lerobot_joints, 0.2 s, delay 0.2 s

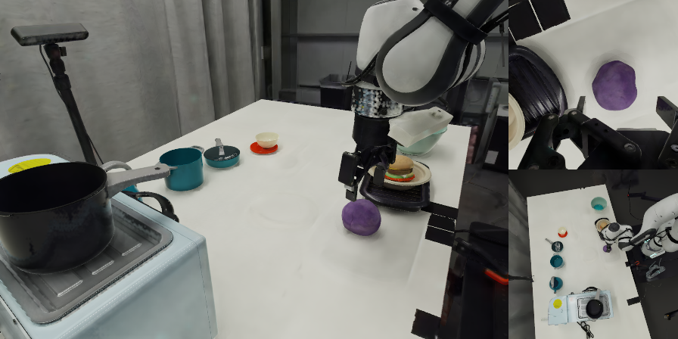R joints -15 -4 3 -155 2 151 6, 399 -85 91, -1 1 -100, 33 95 0, 88. Camera 275 499 441, 49 -74 -46, -84 -54 -4
{"j1.pos": -14.6, "j2.pos": -4.1, "j3.pos": 2.6, "j4.pos": -154.5, "j5.pos": 1.6, "j6.pos": 150.6, "j7.pos": 5.9, "grip.pos": 100}

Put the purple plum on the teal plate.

{"j1.pos": -14.4, "j2.pos": 6.1, "j3.pos": 2.3, "j4.pos": -155.0, "j5.pos": -0.4, "j6.pos": 161.8, "j7.pos": 9.7, "grip.pos": 100}
